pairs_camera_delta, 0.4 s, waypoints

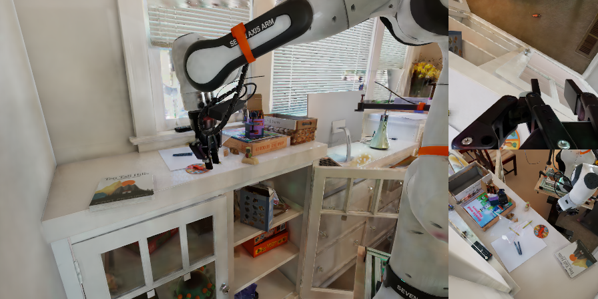R -36 40 661, 18 92 35, -49 40 -78, 33. Camera 697, -2 -96 -29

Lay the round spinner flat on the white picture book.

position x=-64 y=-45 z=+143 rotation rx=+0.5 ry=+10.3 rz=+18.0 grip=-1
